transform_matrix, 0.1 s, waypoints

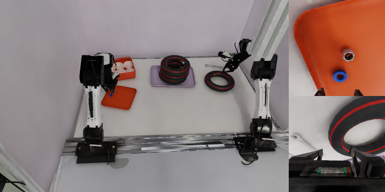R 535 -407 75, 27 41 -87, -82 57 2, 64. L 385 360 41, -2 1 -100, -46 -89 0, 32. Camera -560 187 939, 71 -3 -71, -4 -100 0
right matrix: -0.505 -0.821 0.266 0.535 -0.713 0.571 0.407 -0.407 -0.486 0.016 -0.874 0.075; gripper: 0.064
left matrix: 0.887 -0.462 -0.021 0.385 -0.462 -0.887 0.007 0.360 -0.022 0.003 -1.000 0.041; gripper: 0.032

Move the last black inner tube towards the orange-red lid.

right matrix: -0.499 -0.827 0.260 0.535 -0.718 0.562 0.410 -0.405 -0.485 0.017 -0.874 0.072
left matrix: 0.887 -0.462 -0.018 0.385 -0.462 -0.887 0.006 0.360 -0.019 0.003 -1.000 0.041; gripper: 0.033
